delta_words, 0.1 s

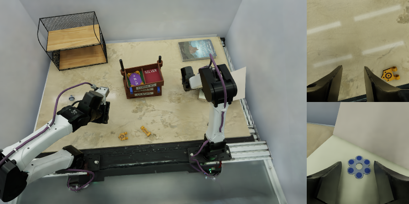R 339 855 562, 95 13 27, 28 0 -96, 59. L -247 809 350, 11 83 55, 98 0 -19, 40. Camera 902, -1 88 47, 100 1 0

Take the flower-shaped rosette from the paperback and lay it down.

R right 5 down 8 tipnear 1 cw 1 open 1 L right 0 tipaway 0 open 1
